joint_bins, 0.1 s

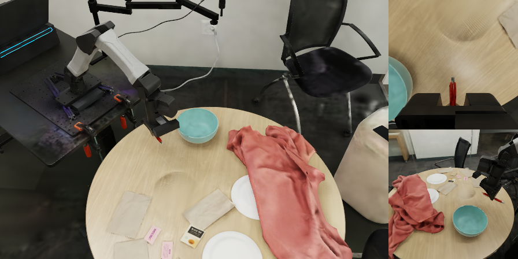R joints 3 128 93 -48 4 22, 406 28 91, 13 -6 -99, -33 -94 2, 9. Camera 1086 -581 1070, -42 54 -73, 79 61 -1

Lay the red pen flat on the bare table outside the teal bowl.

123 129 122 134 127 123 0
